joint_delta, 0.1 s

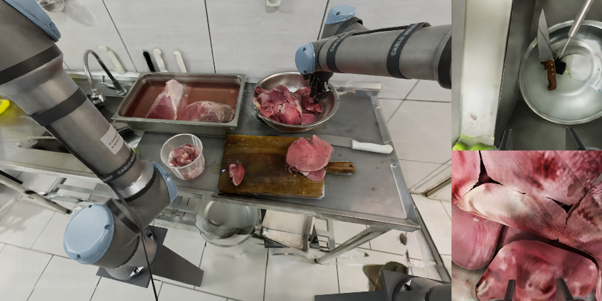R joints -60 -126 -82 -63 90 -80, 668 -147 327, 0 0 -100, 94 33 0, 40. L joints -30 -104 -96 -82 88 319, 380 765 424, -7 -19 -98, 98 19 -10, 51. Camera -51 21 919, 56 19 -81, 20 -98 -10

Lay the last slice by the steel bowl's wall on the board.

R501493493514500499501 L500500500500500500501
